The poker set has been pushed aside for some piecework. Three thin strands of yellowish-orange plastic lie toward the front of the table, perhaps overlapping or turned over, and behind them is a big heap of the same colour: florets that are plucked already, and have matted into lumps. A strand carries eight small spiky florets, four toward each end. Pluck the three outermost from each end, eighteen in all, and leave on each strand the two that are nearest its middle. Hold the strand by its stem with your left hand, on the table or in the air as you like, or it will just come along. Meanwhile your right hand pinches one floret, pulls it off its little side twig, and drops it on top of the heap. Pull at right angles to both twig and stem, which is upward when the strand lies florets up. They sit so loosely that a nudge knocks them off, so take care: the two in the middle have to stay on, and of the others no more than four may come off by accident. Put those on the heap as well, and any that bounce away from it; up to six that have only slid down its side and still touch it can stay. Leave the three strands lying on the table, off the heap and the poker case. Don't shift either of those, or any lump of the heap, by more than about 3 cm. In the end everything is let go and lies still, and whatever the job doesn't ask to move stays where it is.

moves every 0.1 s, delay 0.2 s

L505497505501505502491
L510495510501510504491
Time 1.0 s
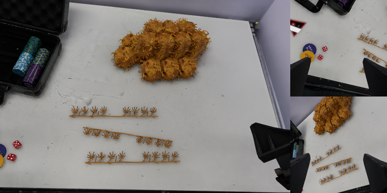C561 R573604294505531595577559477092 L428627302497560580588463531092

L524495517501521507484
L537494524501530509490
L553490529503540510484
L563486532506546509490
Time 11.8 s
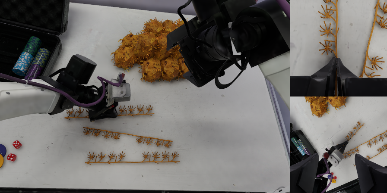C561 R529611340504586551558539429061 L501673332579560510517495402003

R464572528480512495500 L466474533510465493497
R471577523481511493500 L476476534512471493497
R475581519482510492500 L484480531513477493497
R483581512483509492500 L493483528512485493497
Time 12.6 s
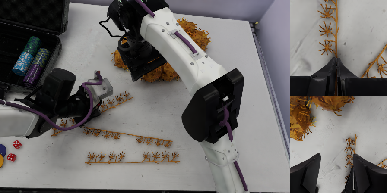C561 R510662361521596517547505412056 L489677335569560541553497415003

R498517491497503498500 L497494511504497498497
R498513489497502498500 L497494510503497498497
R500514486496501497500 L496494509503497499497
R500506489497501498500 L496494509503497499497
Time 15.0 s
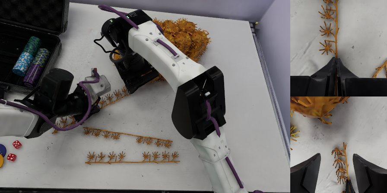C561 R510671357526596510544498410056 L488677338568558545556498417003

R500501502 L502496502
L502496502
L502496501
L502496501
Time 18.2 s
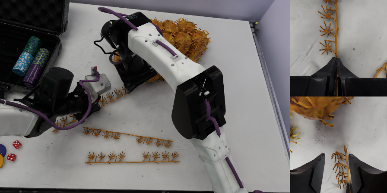C561 R510673358525596511544499410037 L488676339569557546556499417003

R499506498
R500506498
R500504498
R500503498
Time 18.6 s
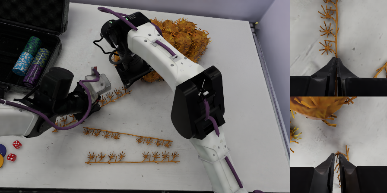C561 R509674358525596511544499410009 L488676339569557546556499417003

R500500497
R500497497
R500493497
R501490497
R501485497
R503481497
R505476500500498499500
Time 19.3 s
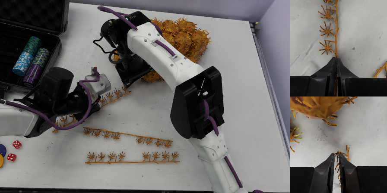C561 R509672359525596511544499410009 L488676339569557545556499417003

R508474502501497498500
R517467501502492495500
R527462500503488492500
R539449508507482489500
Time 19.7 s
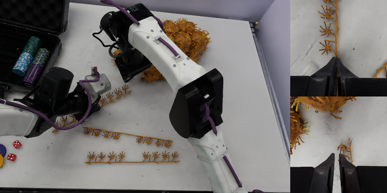C561 R508666360523596514545502411009 L488676339569557546556499417003

R544430518513477488500
R549410535521473488500
R551398547528470488500
R548400559532467488500
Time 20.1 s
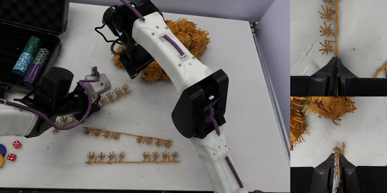C561 R516657363529593523561500421009 L488676339569557546556499417003

R545406565534466486500
R541427570534465483500
R537445574533465481500
R531466573531466480500
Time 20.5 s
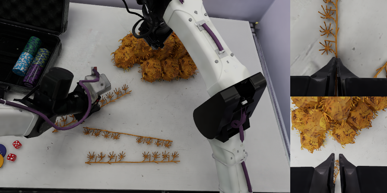C561 R528635378524581553582511445009 L488676339569557546556499417003

R525472574531468482500
R515477565529472486500
R507477557527475490500
R500472542523481494500
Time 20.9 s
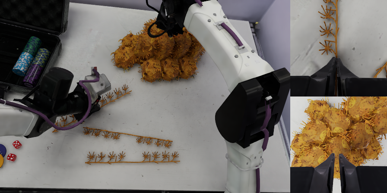C561 R538640394520569570596500473009 L488676339569557546556499417003

R496470530520485497500
R497465520516491499540
R500466512512494500540
R503452505512497502536
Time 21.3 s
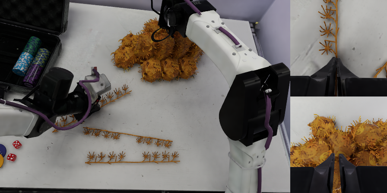C561 R538643402512561579599496488019 L488676339569557546556499417003

R504439499513498503509
R511443483510502505505
R516447466506506506500
R511463450498515510500
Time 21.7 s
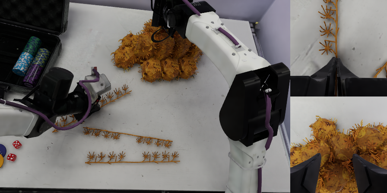C561 R538640401511559580599495490055 L488676339569557546556499417003

R502480442492523514500
R490493440487530517500
R478502436483534519500
R470503442482537520500
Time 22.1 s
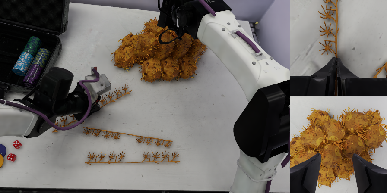C561 R540636387517567572597502475055 L488676339569557546556499417003

R468513449480539520500
R468536454476539518500
R467552455473538516500
R463558456473536516500
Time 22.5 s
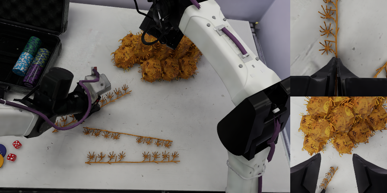C561 R526636374522581554583513446055 L488676339569557546556499417003

R459557459476533516500
R460551461479530515500
R462546465482527513500
R466535475487522512500
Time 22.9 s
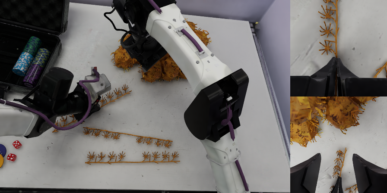C561 R514657363524594525562505422055 L488676339569557546556499417003

R469527484492517511500
R478521488495512508500
R485520490497507505500
R491519491497504502500
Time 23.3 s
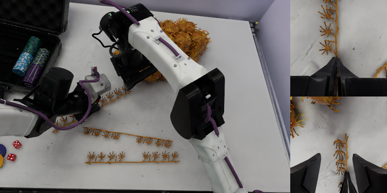C561 R505668357519598510547500412055 L488676339569557546556499417003

R494515492498503501500
R494506497
R497504497
R498502498
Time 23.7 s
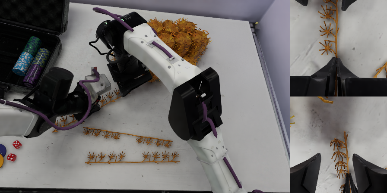C561 R504673355519598507545498411055 L488676339569557546556499417003

R499501498
R499501497
R499501497
R499500497
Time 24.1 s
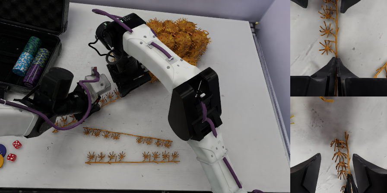C561 R503674355519598507544498410055 L488676339569557546556499417003

R499498498
R499497499
R499496500
R499495501
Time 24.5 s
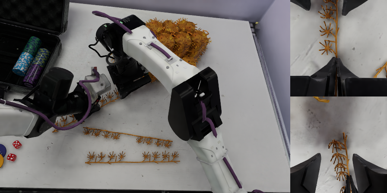C561 R503675354519598505544497410055 L488676339569557546556499417003

R499495501
R499495501
R504496504502499499500
R509497506503499497500
R513497509504499495500
R517496512505499494500
R518494513505499494500
R517494513505499494500
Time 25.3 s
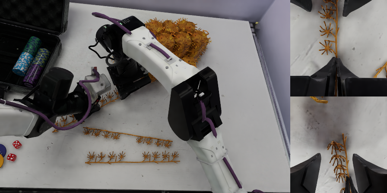C561 R504676354520598506544497410055 L488676339569557546556499417003

R514494510504499495500
R513494509504499496500
R511494508503499497500
R511494508503499497500
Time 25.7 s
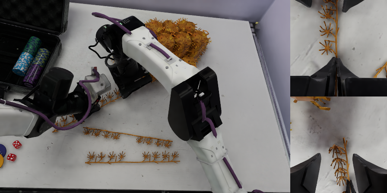C561 R505676355523597508544497410055 L488676339569557546556499417003

R510493508502499497500
R510493508502499497500
R509494507
R507495505
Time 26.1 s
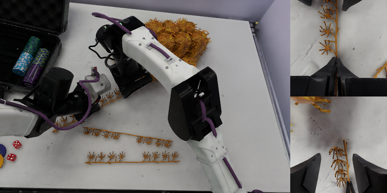C561 R506675356524597510544498410055 L488676339569557546556499417003

R505498501
R501498499
hold
hold
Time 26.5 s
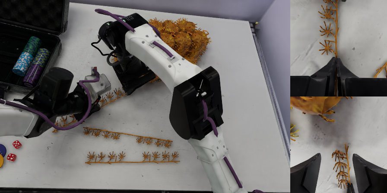C561 R508674357526596511544498410055 L488676339569557546556499417003

hold
hold
R498501499
hold
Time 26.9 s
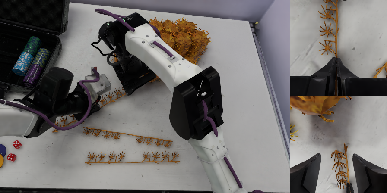C561 R508674357526596511545498411055 L488676339569557546556499417003

R500503501
R502505502
R502505502
R501505501
R501505501
R501505501
R502505501500501501485
R501505501500501501485
R501504500500501501489
R500499502
R500497502
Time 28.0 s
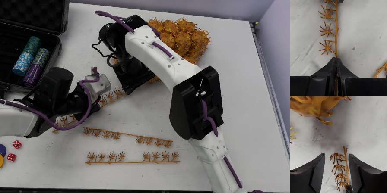C561 R509676357526596510544497410041 L488676339569557546556499417003

R499496501
R499496500
R499497499500500501469
R499499498500500500469
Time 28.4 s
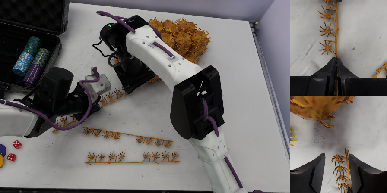C561 R509675358526596511544498410041 L488676339569557546556499417003

R499500498499500500478
R499501499499500500493
R499501499499500500493
R499501499499500500493
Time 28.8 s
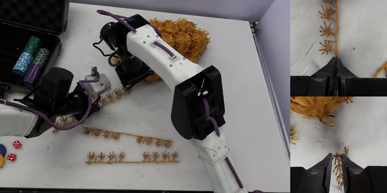C561 R509675358525596511544499410017 L488676339569557546556499417003

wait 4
R499502498
R499503498 L499502499
R500504498 L499502499
R500504498 L499502499
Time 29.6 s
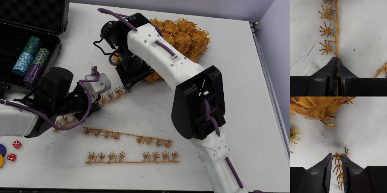C561 R509674358525596511544499410017 L488675339569556546556500417003

R500504499 L499502498
R500504499 L499502498
R500503499 L499502498
R500503499 L499502499
R500503499 L499502499
R501500499 L500502498
R501497499
R501493499
R501489499
R502484500
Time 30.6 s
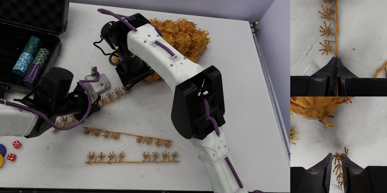C561 R509674358525596510544498410017 L488676339569556546556499417003

R503481500
R505475503502498499490 L499502500
R506469506503497499490 L498503500
R514460507505491497490 L498505499
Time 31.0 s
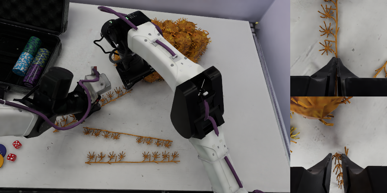C561 R510672358526596510543498410017 L489675339570555546555500417003

R521453506507487494490 L497508498498499502497
R532443512511480490490 L498506499
R541428522516476488490 L499502502
R545413539524472487490 L499500502
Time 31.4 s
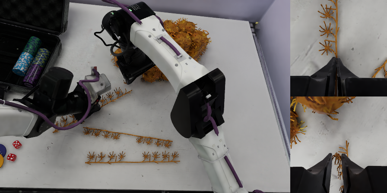C561 R510665359525596513550499413017 L488676338569557545555499417003

R546406552529470487490
R542408563534467485490
R538413570537465484490
R533429574537464482490
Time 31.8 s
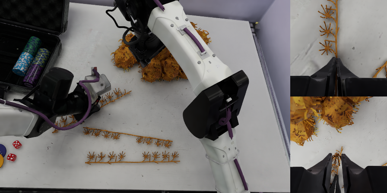C561 R520647366525591532570506429017 L488676338568557545556499417003

R530443577537464480490
R524462578535467480490 L501498501
R518474578534469481490 L501498501
R509483568530473484490 L501498501
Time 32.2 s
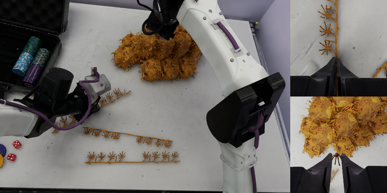C561 R531634384518575563593509463017 L488676338568557546556499417003

R502485558527477488490 L501498501
R496480543524483493490 L501498501
R494477532520488496490 L501498501
R496474522516493498539 L500498502
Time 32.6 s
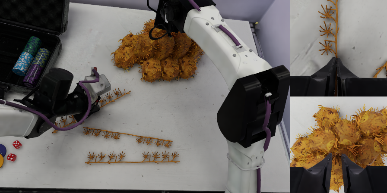C561 R534640398510564576599499488017 L488676338568557546556499417003

R499471515513496499539 L501499501
R502460508513499501534 L501498501
R505449502513500502500 L501498501
R512452485510505504500
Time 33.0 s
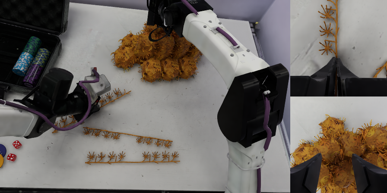C561 R533640401506560580600497495055 L488676338568557546556499417003

R518457469506508505500 L500499501
R514471453498517509500 L501499501
R506484447493526512500
R495495445487534515500
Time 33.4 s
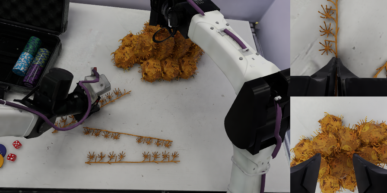C561 R536634393507561579600499492055 L488676339568557546556499417003

R485504441483537517500
R476507446482539518500
R474520452480542518500
R472542458476541515500
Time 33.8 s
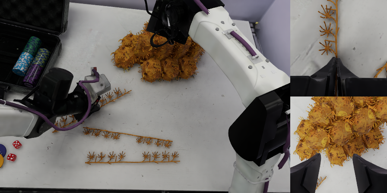C561 R530632377515575565593511465055 L488676339568556546556500417003

R469556460474540514500
R465562461475537513500
R461560463477535513500
R462554466481531512500
